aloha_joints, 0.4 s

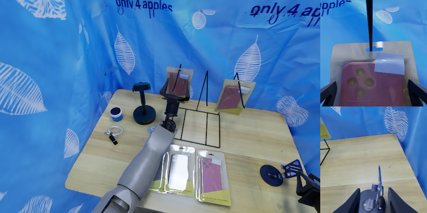R joints 44 -2 -29 134 -27 -24 4, 336 -434 149, 93 -20 -32, -25 -96 -12, 35. L joints 21 3 -31 -68 0 -44 -18, 722 -18 232, 73 -20 65, -24 -97 -3, 89. Torso joints -345. Base. Camera 159 60 708, 66 0 -75, 1 -100 0
[0.365, 0.060, -0.536, -1.190, 0.006, -0.771, -0.313, 0.99, 0.767, -0.038, -0.504, 2.340, -0.463, -0.411, 0.074, 0.39, -0.345, 0.000, 0.000, 0.000]

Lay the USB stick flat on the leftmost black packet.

[0.331, 0.069, -0.534, -1.268, 0.004, -0.749, -0.313, 1.00, 0.767, -0.038, -0.504, 2.340, -0.463, -0.411, 0.074, 0.40, -0.345, 0.000, 0.000, 0.000]
